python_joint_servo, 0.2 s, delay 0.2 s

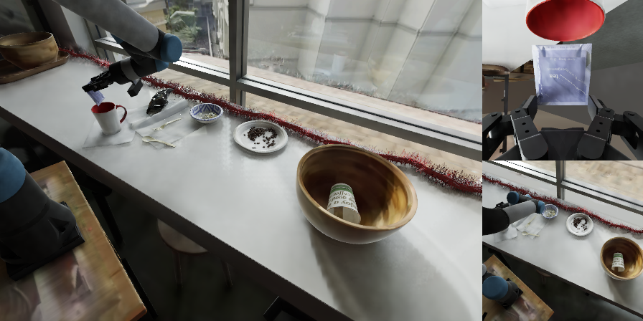R joints -163 -64 102 -70 -37 27, 305 442 205, -73 60 -32, -64 -77 0, 63. Camera 145 -541 589, 51 54 -67, 74 -67 2
arm.servo_j([-2.837, -1.114, 1.774, -1.222, -0.651, 0.466])
arm.gripper.move(0.063)

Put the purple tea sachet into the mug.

arm.servo_j([-2.850, -0.993, 1.820, -1.382, -0.662, 0.457])
arm.gripper.move(0.064)
